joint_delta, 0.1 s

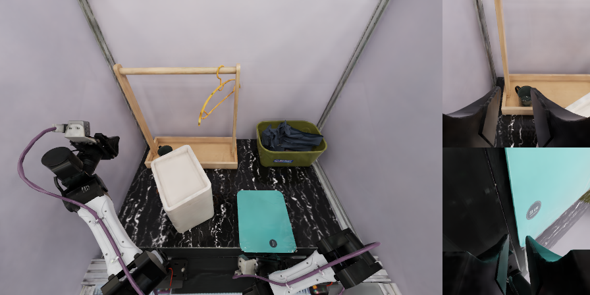R joints 109 96 44 -60 36 34, 35 -151 36, 66 -9 -74, 74 -9 67, 22. L joints 43 65 76 -3 43 -5, 326 450 457, 100 -1 9, -1 -100 -1, 39. Camera -115 55 869, 69 0 -73, -1 -100 -1

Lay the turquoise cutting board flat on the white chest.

R501505518479527501501 L500500500500500500501
